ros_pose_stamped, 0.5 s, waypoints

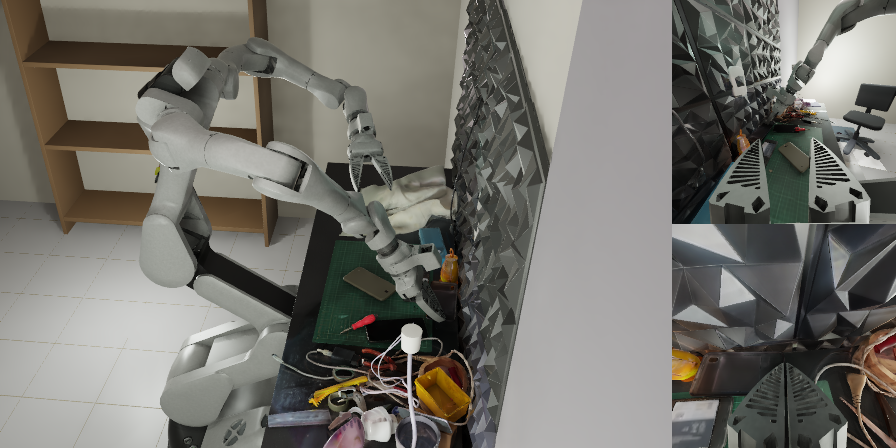R 643 -192 45, 57 -4 -82, -8 -100 -1, 1. L 450 138 218, 24 -91 -35, -97 -26 0, 85. Camera 525 -1549 1244, -9 82 -56, 99 11 0
right_pose: {position: {x: 0.6432, y: -0.1921, z: 0.0450}, orientation: {x: 0.954, y: -0.040, z: 0.297, w: 0.009}}
right_gripper: {position: 0.0005}
left_pose: {position: {x: 0.4495, y: 0.1376, z: 0.2182}, orientation: {x: 0.652, y: -0.499, z: 0.453, w: 0.348}}
left_gripper: {position: 0.0849}

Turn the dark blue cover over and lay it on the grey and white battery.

right_pose: {position: {x: 0.6329, y: -0.1927, z: 0.0601}, orientation: {x: 0.955, y: -0.051, z: 0.288, w: -0.043}}
right_gripper: {position: 0.0000}
left_pose: {position: {x: 0.4486, y: 0.1380, z: 0.2161}, orientation: {x: 0.653, y: -0.497, z: 0.451, w: 0.350}}
left_gripper: {position: 0.0859}
